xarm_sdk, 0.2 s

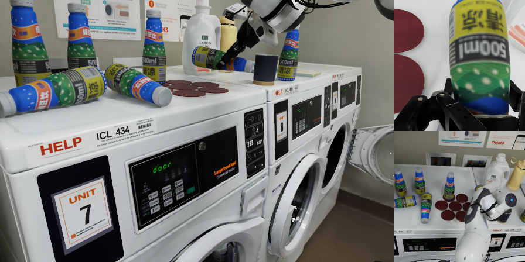R 764 -353 62, 68 4 -73, 30 -93 23, 63. Camera 202 432 145, 61 -72 -33, -75 -66 5
arm.set_servo_cartesian([763.6, -353.1, 61.6, 162.7, -40.3, 29.4])
arm.set_gripper_position(628)

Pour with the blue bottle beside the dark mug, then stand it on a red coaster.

arm.set_servo_cartesian([758.8, -353.3, 63.5, 162.7, -39.4, 28.5])
arm.set_gripper_position(223)
